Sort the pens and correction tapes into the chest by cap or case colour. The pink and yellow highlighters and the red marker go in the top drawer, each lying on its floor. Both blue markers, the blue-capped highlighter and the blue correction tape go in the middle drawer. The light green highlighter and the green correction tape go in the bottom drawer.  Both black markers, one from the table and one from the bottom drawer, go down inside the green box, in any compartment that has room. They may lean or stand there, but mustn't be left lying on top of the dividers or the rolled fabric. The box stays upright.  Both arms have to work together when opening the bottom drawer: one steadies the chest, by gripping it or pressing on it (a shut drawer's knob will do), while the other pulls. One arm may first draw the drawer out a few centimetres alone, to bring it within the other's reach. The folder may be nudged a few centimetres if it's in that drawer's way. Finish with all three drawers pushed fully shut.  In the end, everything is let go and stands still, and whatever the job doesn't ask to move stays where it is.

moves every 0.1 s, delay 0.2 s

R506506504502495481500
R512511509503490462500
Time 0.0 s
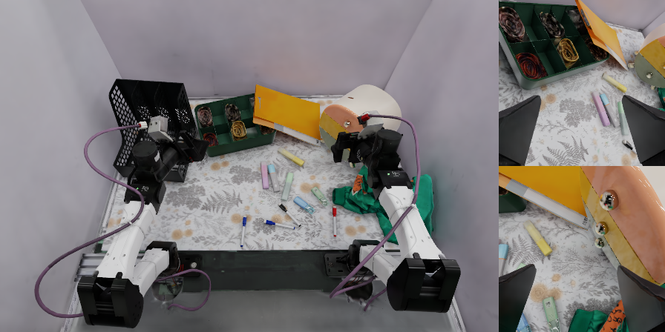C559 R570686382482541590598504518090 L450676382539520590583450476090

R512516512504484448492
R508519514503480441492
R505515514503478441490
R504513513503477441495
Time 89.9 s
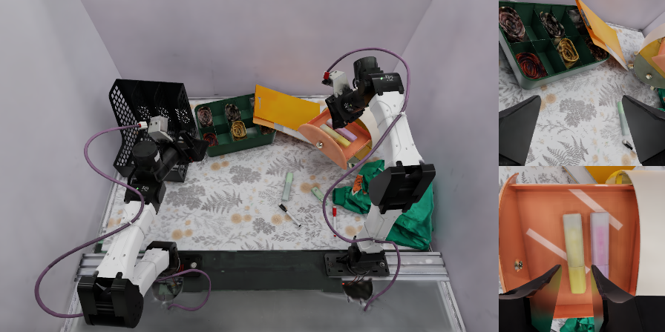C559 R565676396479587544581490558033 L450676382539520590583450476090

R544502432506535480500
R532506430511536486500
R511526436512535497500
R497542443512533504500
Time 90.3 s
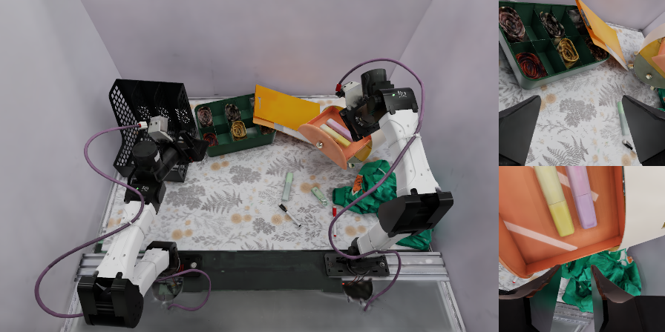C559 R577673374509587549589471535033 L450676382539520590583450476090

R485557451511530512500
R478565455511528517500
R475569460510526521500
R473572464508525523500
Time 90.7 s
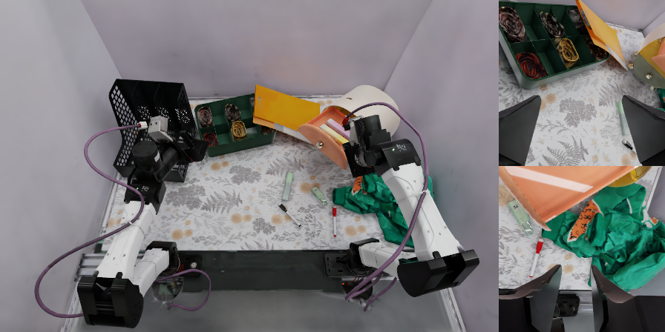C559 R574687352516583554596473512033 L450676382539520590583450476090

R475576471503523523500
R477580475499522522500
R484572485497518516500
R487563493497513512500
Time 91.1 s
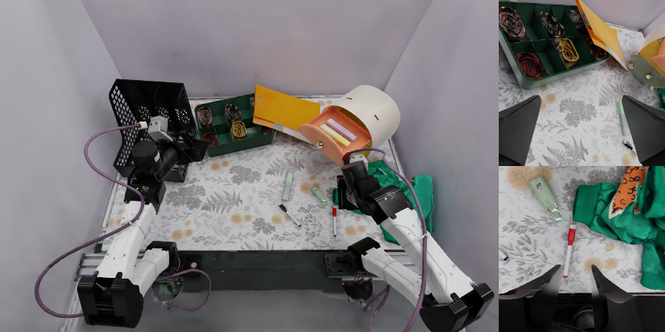C559 R567709338508582556600493496033 L450676382539520590583450476090

R495549499497509506500
R501543501496506502500
R502530501496504500500
R501520501497503500500
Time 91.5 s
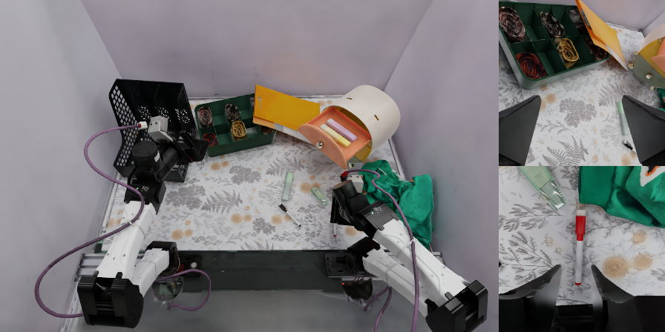C559 R565725334507585552599499488033 L450676382539520590583450476090

R500513501498502500500
R500511500498502500500
R501512498497502500500
R502512497496502499500
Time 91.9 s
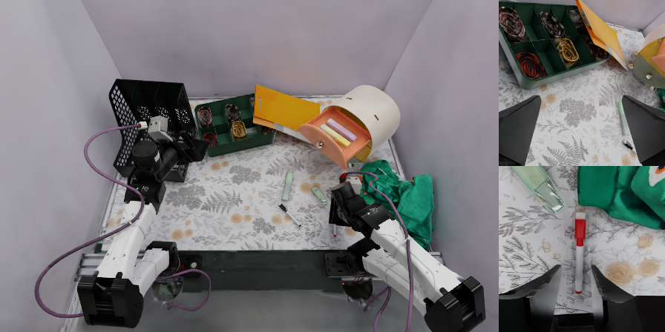C559 R565728336507585552599500487033 L450676382539520590583450476090

R502511497496502499500
R501507498498502499500
R500503500
hold
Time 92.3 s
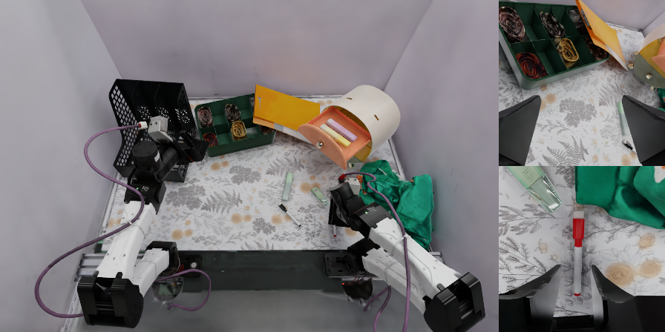C559 R566731335508587549599498486033 L450676382539520590583450476090

hold
hold
hold
hold
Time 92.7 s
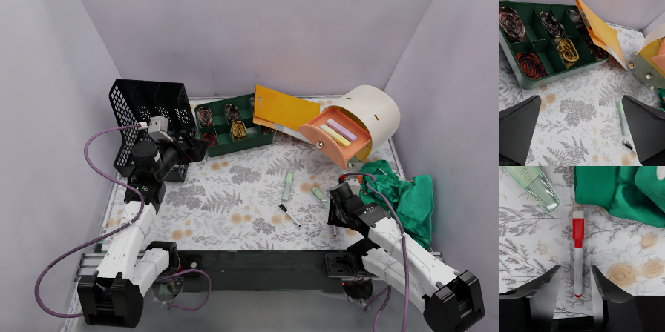C559 R565731335508587549599499485033 L450676382539520590583450476090

R502499500
hold
hold
R502500499
hold
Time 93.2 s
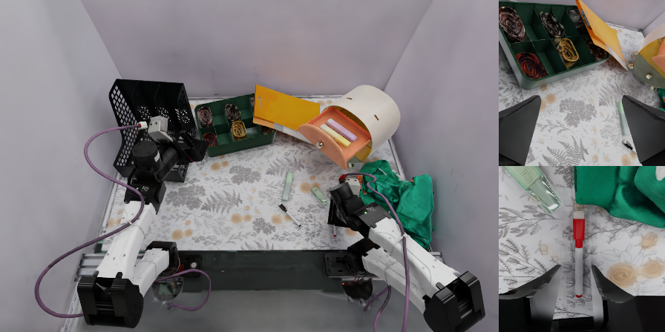C559 R565731335508586550599500485033 L450676382539520590583450476090

hold
hold
hold
R498507507501499501500
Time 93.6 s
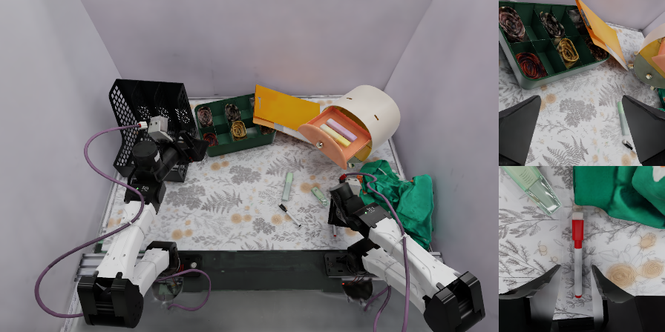C559 R566730335509586550599499484033 L450676382539520590583450476090

R496513514503498502500
R499518511501499501500
R500518506499499500500
R498509504
R496503504500497502500
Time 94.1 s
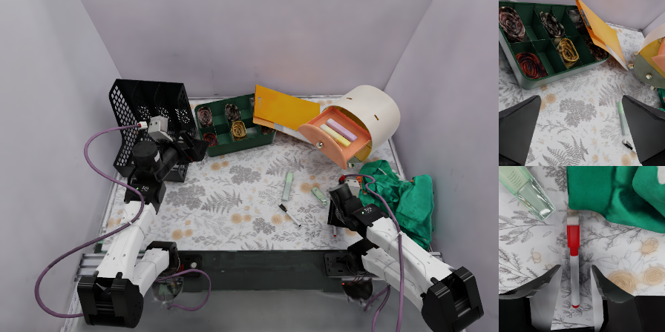C559 R567736336511587549598497483033 L450676382539520590583450476090

R496500504501497502500
R495500504501497502500
R495500503500497502500
R495500503500497502500
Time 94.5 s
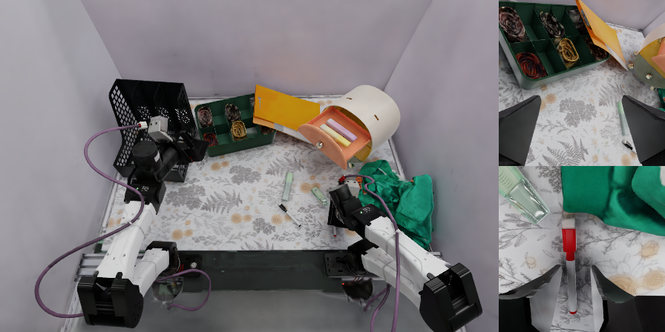C559 R567736336511586549598497482033 L450676382539520590583450476090

R495501502500498502500
R496501501
R498500500
R499500499
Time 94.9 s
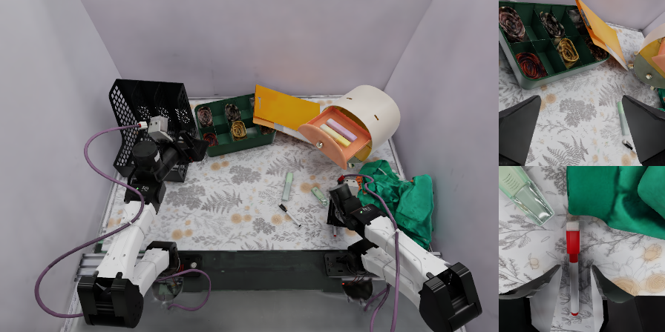C559 R566736337509586550599498484033 L450676382539520590583450476090

hold
hold
hold
R501500499500500500468
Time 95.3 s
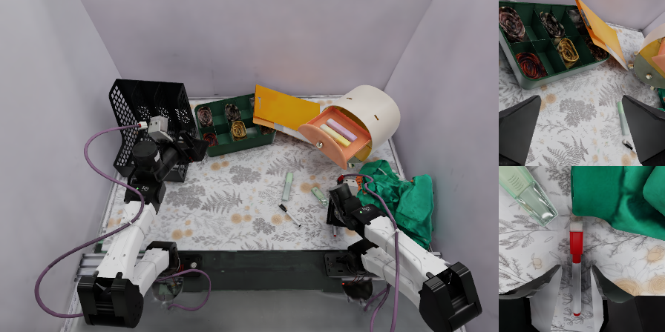C559 R566736337508586550599499485033 L450676382539520590583450476090

R501500499500500500468
R501500499500500500479
R500501499499500500493
R501501499499500499493
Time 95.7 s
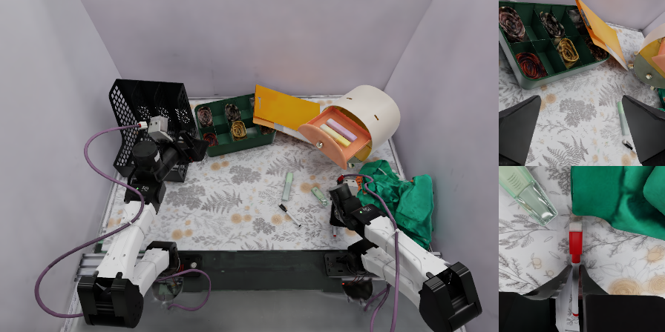C559 R566736337508586550599499485008 L450676382539520590583450476090

R500500500499500499493
R505489485495500497493
R509477470490500494493
R504460473492495496493
R497447483496489498493
R492442499501484500493
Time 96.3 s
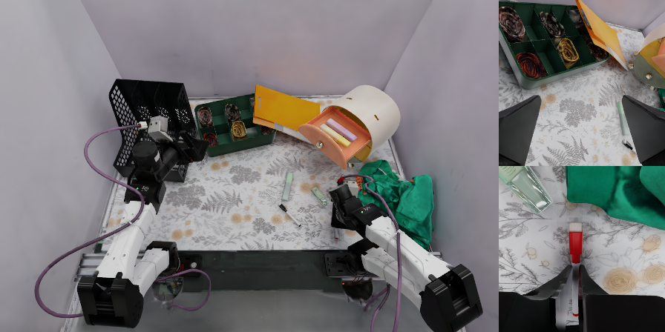C559 R567733332509589544599496488008 L450676382539520590583450476090

R488444507501479500493
R487447509501474500493
R487448511500471499493
R485444514501466500493
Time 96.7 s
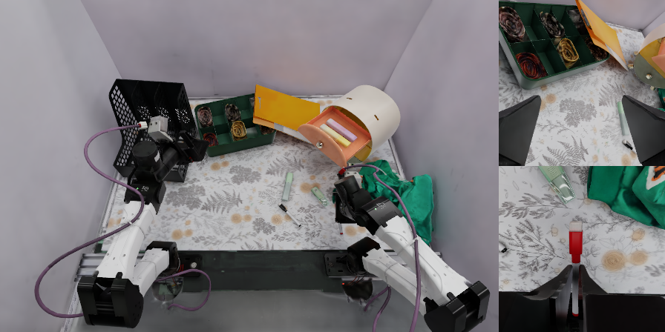C559 R563715334500587550600498504008 L450676382539520590583450476090

R482439516502461501493
R479432523505457502493
R478427529507454503493
R480428536510457504493
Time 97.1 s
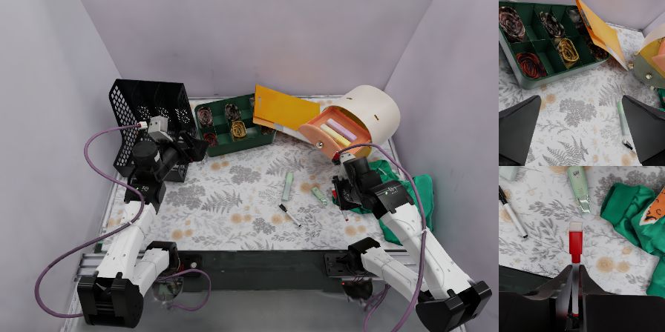C559 R560697341485586550595498532008 L450676382539520590583450476090

R483430540512461505493
R491439546512469506493
R496444551512476507493
R503457557509485509493
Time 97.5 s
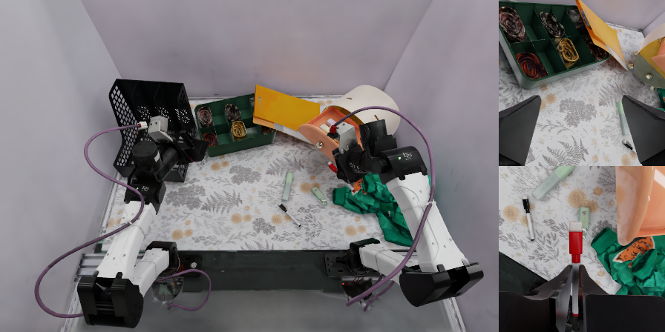C559 R557677355467581549580496560008 L450676382539520590583450476090

R507468561505491510493
R502486559497494516493
R497497557491496521493
R487512550486497525493
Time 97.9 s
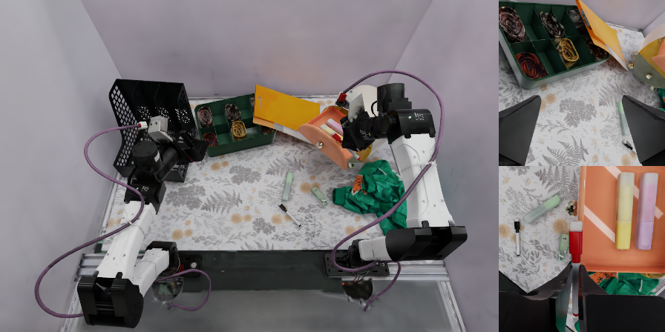C559 R562668376459576550576498565008 L450676382539520590583450476090

R480520545484498527493
R478525532489499521493
R480524523495500515493
R483520506498500510493
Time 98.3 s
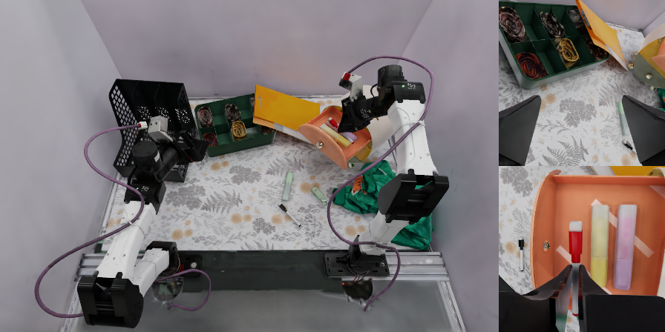C559 R562678392445575537574523563008 L450676382539520590583450476090

R484521495497500507493
R486510494499500506493
R487496496502499505493
R489486500505499504493
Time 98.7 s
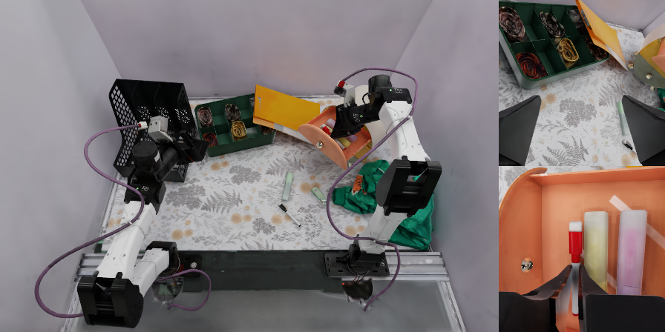C559 R560690392442575532574533559008 L450676382539520590583450476090

R490488500504499504493
R490489499503499504493
R491489499502499504493
R491489498502499504493
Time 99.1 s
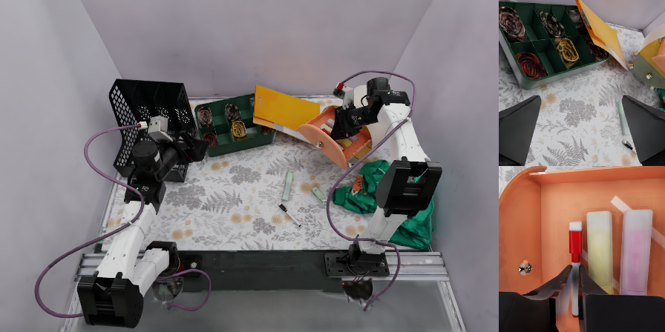C559 R560689392442574534574531560008 L450676382539520590583450476090

R494490499502499503493
R496492499
R498495500
hold
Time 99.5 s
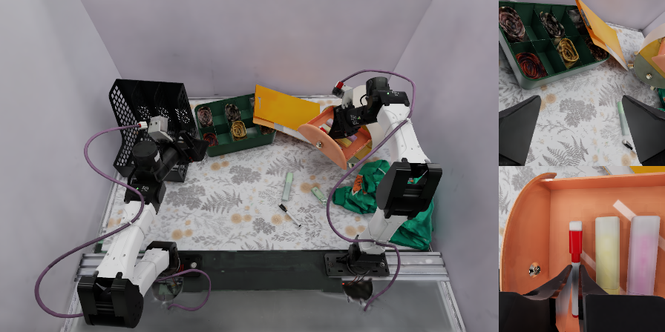C559 R558687392439572534572532561008 L450676382539520590583450476090

hold
hold
hold
hold
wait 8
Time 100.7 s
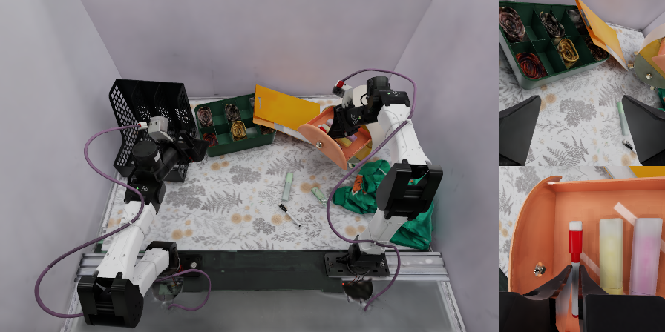C559 R557686392439571535572532562008 L450676382539520590583450476090

R501502500
R501502500
R501502500499500500514
R501502500499500500511
R501502500499500500510
R501502500
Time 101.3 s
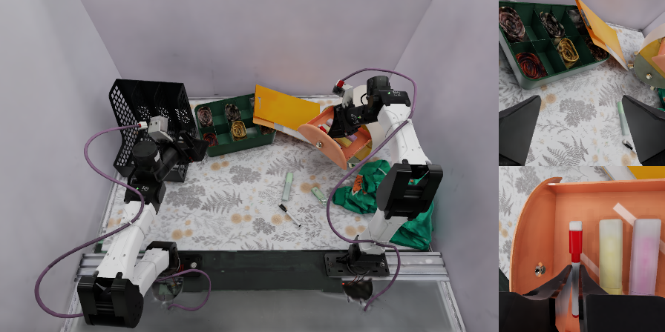C559 R557685392439571535572532562019 L450676382539520590583450476090

R501503500
R501503500
R504493493495500500500
R507482486492500500500
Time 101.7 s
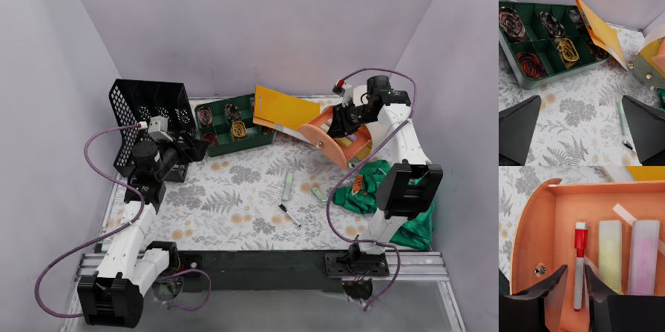C559 R557686392439571535572532562019 L450676382539520590583450476090

R509471491497500498500
R509467496501500496500
R505470498508499491506
R500473499513498486506
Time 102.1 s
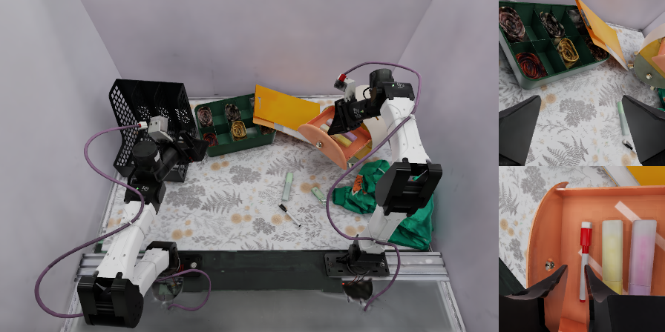C559 R558677392439571534572532562019 L450676382539520590583450476090

R495479494519495479510
R490475490525491473506
R487475489533484466509
R489481490536479460506
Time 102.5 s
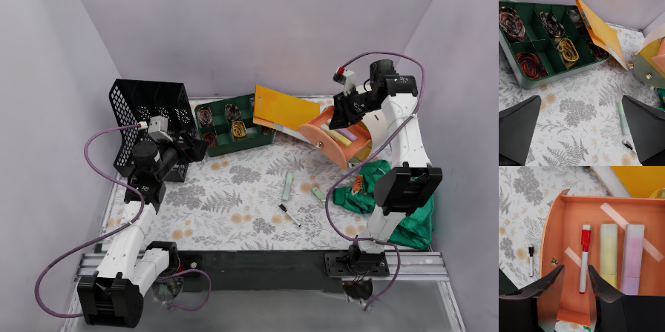C559 R555672391447575540572515568030 L450676382539520590583450476090

R491493494534476456508
R493500499533476454505
R495502503532477454507
R497500503532478454500
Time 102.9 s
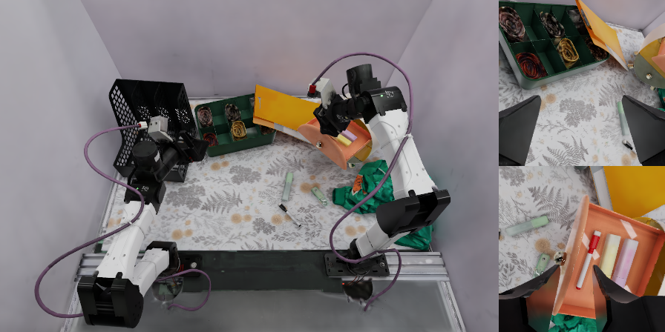C559 R546668384461578550548471583039 L450676382539520590583450476090

R497497503533479455507
R497496503534481455505
R496504500533484455510
R496510498533486455507
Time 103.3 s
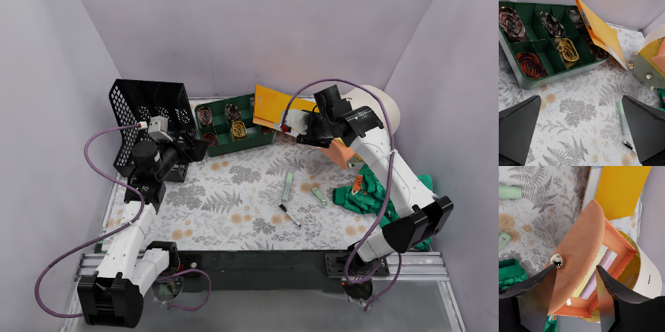C559 R540673381477578559505440580047 L450676382539520590583450476090

R499521496528488459512
R502527495524489464507
R511518504517492476505
R517509511511494487500
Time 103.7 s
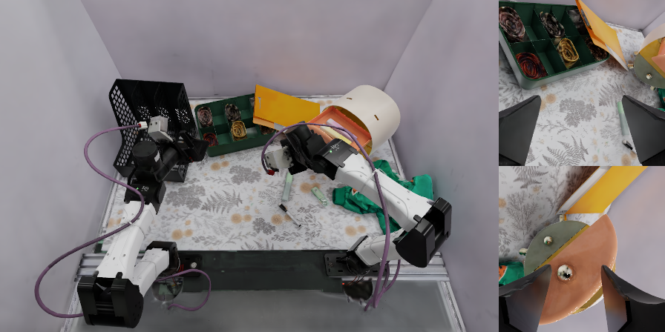C559 R536686375494572570461434564060 L450676382539520590583450476090

R523494521509497495500
R528490524508499499500
R528492526506498500500
R525495526505497500500
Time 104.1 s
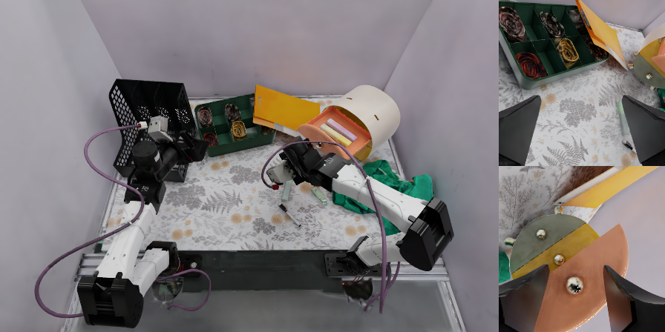C559 R541689378498568573451436559060 L450676382539520590583450476090

R528495529505496500500
R532495531505496499500
R539495535505497499500
R541496536505498498500
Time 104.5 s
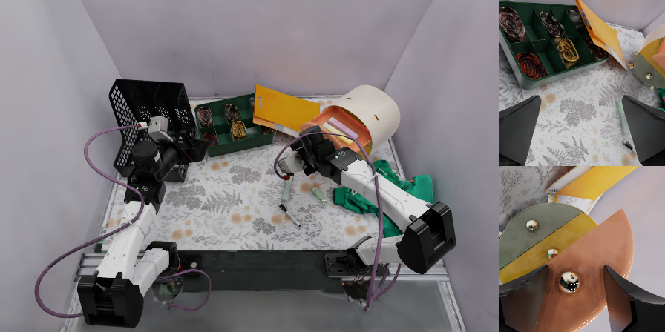C559 R550689386496568573451435558060 L450676382539520590583450476090

R539498534504499497500
R537498532504500497500
R529495526504500498500
R524490522505501498500
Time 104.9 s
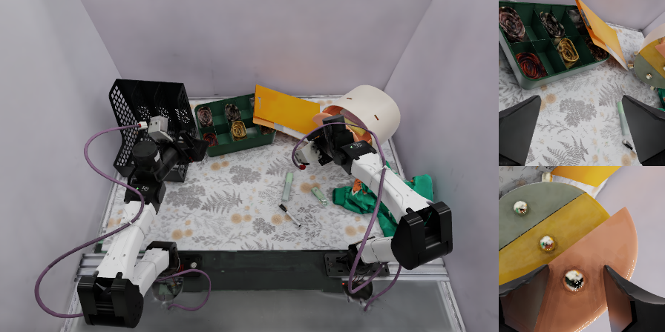C559 R563690395497569573451436559060 L450676382539520590583450476090

R520488518506502498500
R520488516505503498500
R516489513506503499500
R512488510505503499500
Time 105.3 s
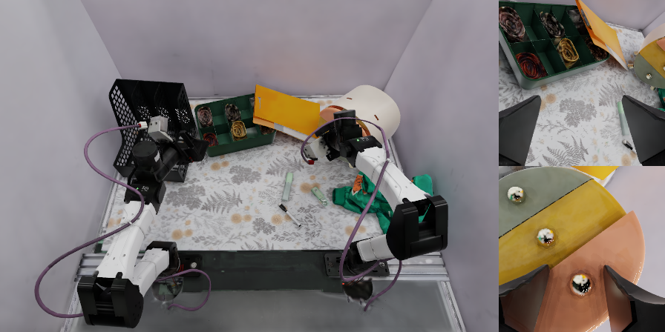C559 R569691399498569572451436559060 L450676382539520590583450476090

R508489507505502499500
R506489507505502499500
R506490506505502499500
R507490506505502499500
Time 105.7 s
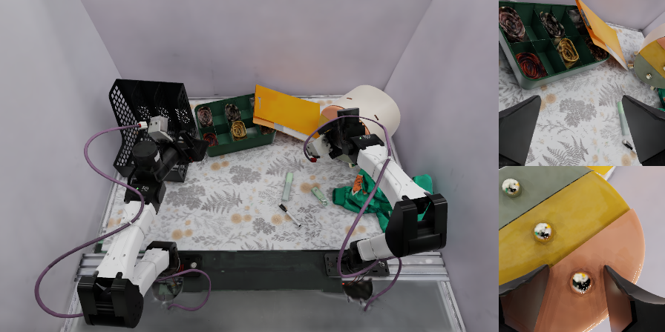C559 R571691400498569573451436559060 L450676382539520590583450476090

R506490506505502499500
R505492505504502499500
R503494503503502499500
R502496502
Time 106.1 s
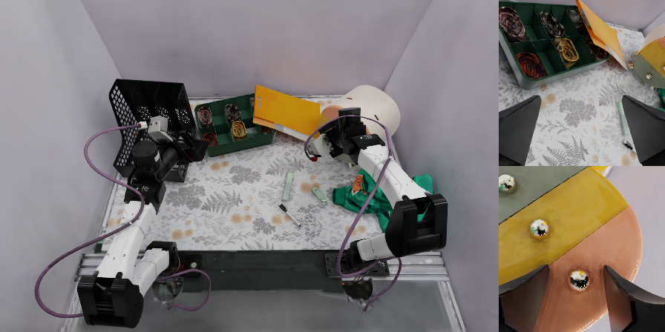C559 R571689401499567574452435558060 L450676382539520590583450476090

R502497501
R502498500
R502498500
R502498500
R502498500
R502498500
R501498500
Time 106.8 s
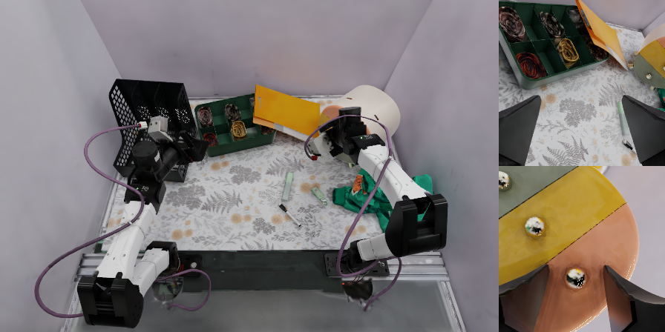C559 R572689402499566575452434558060 L450676382539520590583450476090

R501498501
hold
hold
hold
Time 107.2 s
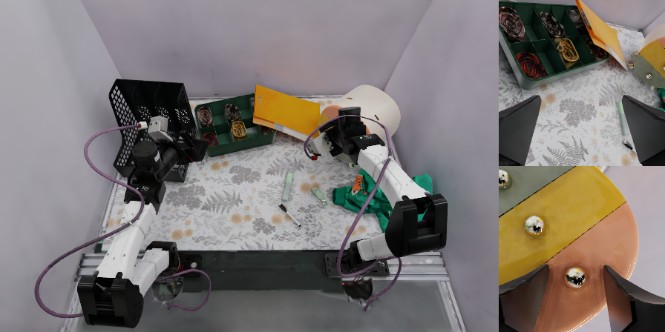C559 R572689402501566575451434558060 L450676382539520590583450476090

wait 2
R490502488499503500494 L506492511504501503500
R481503476499507501494 L511484523508501505500
R471503466498508506488 L529477543511504508494
R461505459497506512492 L545470558515507510494
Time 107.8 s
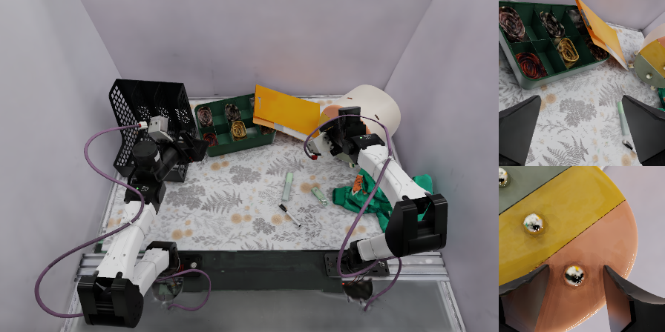C559 R571687401504565576452435558055 L451676383539520590583451475090

R471502465496509525488 L560473563516508511491
R482501473494513535493 L566478562517508511495
R495495485494518544489 L571484553517508509493
R498484493496520550494 L574487549518508508500
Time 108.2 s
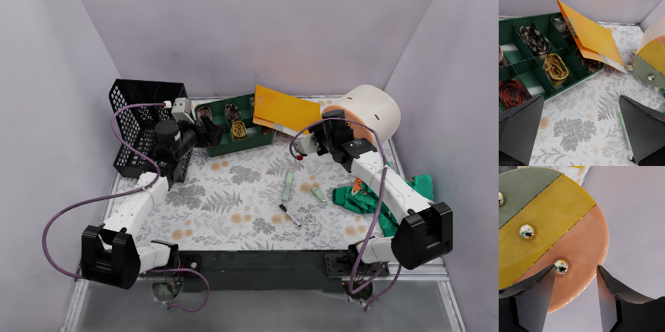C559 R560681395500559580467424556041 L470676400548521585584460463081

R502477498498522553491 L577497542517507507493
R502478499497521554494 L580504536516507507495
R502484499496520554491 L581509528515506506493
R501488500494519554495 L581512523515506505500
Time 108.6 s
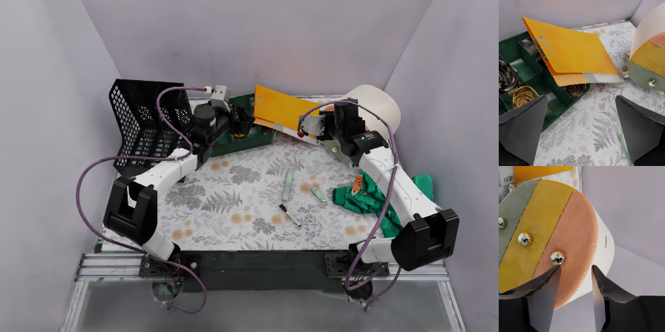C559 R565670398496552585516416552031 L496680413557517581581471449073

R500494502493518554492 L580516515515505504494
R500499504491518554495 L580520510514505503500
R501504505490517555492 L578524502514505503494
R502505506490517555500 L578527496514505503500
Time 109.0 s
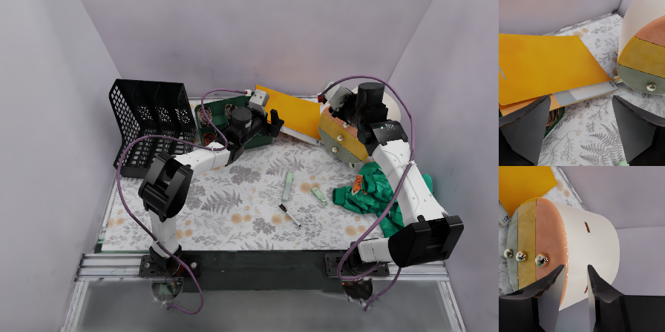C559 R571660401495544590564432537022 L523691417564514576577481439067

R507509509490517554491 L574530490513505502495
R511511512490517552494 L573533485513505502500
R518517514490514542493 L567535480512505501495
R522522514491511533500 L563537476511504501500
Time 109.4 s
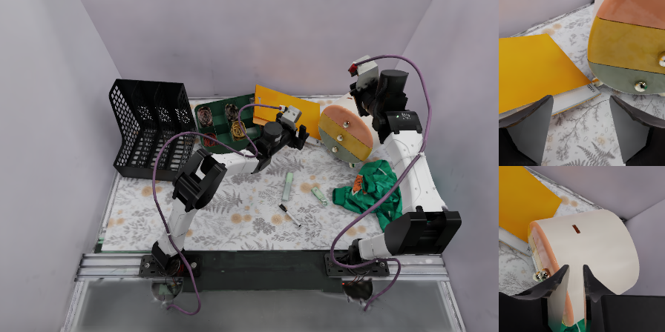C559 R580656406497541591594469517012 L548706412570512570571490431061

R509521507492504522500 L553535474509504501495
R495517501493499515500 L545533474507504501500
R484510497496495510500 L527515485506502500500
R481507496496493508500 L514500496505500498500
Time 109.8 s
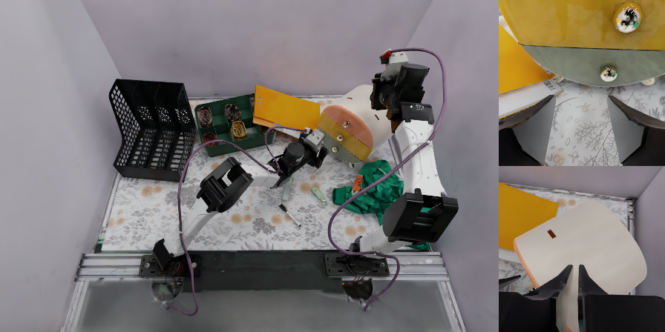C559 R591660410503545589600491501008 L566723402575512565566496425056

R482510495496493507500 L504488504505498497500
R482510495496493506500 L502482507505498496500
R484510495496493505500 L501485506504498497500
R487510496496495504500 L501488506503498498500
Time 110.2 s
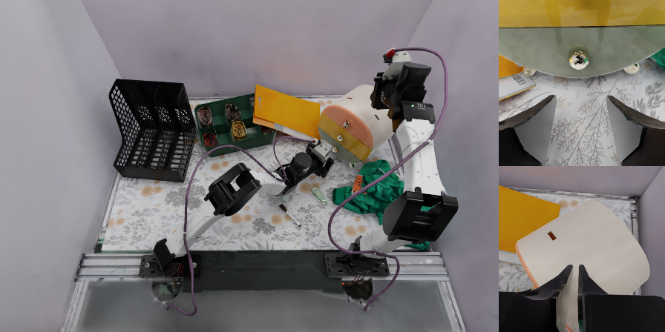C559 R589659410500544590600495502008 L570726398576511563564498423056

R491509496497496502500 L501489505503498498500
R495507498498498501500 L501492504
R499506499 L500497502
R501505499
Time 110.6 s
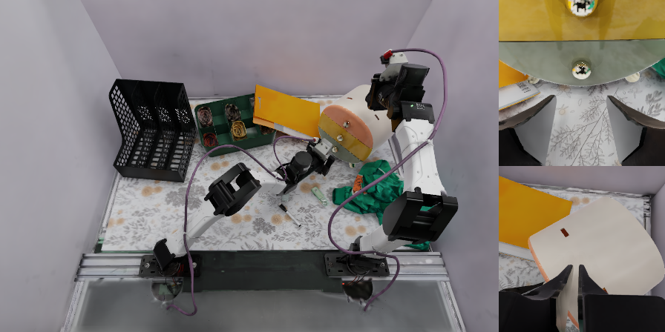C559 R586660410494546589600499507008 L571723400576508565565499424056

R502504499 L500502500
R502502500 L500502499
L500502499
R502499500 L500503499
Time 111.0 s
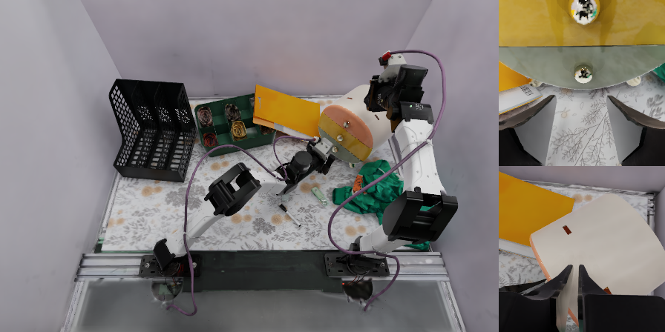C559 R586662409494547588600499508008 L570722400575507565566499425056

R502499500 L500502499
R502499500 L500502499
R502498500 L500502499
R502497500 L500502499
R501497500 L500502499
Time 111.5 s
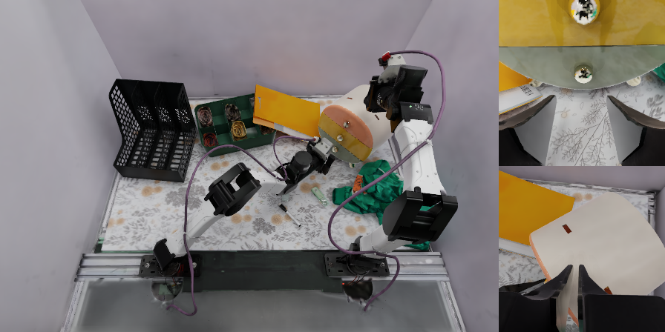C559 R586662409494548588600499508008 L570722400575507565566499425056

R501497500 L500502499
R501497500 L500502499
R501497500 L500502500
R501497500 L500502500
R501498500
R501498500 L500502499
R501505504503500499500 L504505502499501502500
R502513507506500499500 L508508506498500503500
R501521506504500499500 L512507509498500503500
R501522505503500499500 L513506511498500503500
R501515505504500499500 L512505510
R501511504504500499500 L511504510498500502500
